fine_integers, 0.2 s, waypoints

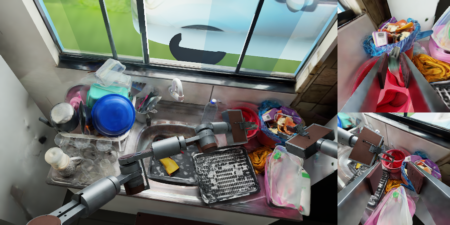R 538 -357 321, 58 49 -65, 64 -77 -1, 41. L 624 -267 180, 39 -81 -43, -91 -28 -30, 20. Camera -7 43 1299, 50 7 -86, 14 -99 0
53850,-35711,32057,-24584,-8876,-11337,4131,62392,-26695,17956,17585,-15771,13722,1986

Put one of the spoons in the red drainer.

53854,-35721,32059,-24587,-8877,-11338,4186,62392,-26696,17956,17584,-15774,13723,3546
